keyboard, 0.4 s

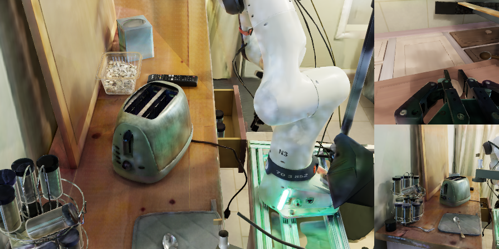R 252 1054 1384, -38 90 -22, 1 -24 -97, 21. Camera 874, 0 60 80, 100 0 0

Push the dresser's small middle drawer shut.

> a56 s1 e1 j2
